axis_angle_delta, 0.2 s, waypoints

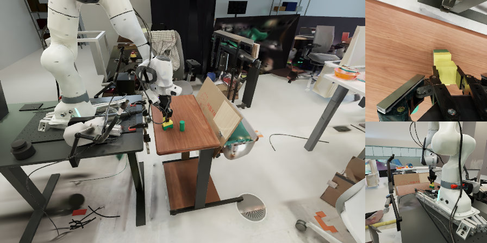R 475 -92 71, -1 -2 -100, -35 94 -1, 30. Camera 433 -955 668, 13 80 -58, 99 -15 1

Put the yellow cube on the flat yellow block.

position: 0.4 0.0 -0.2; rotation: 0.89 -0.42 0.20 1.2; gripper: 0.0
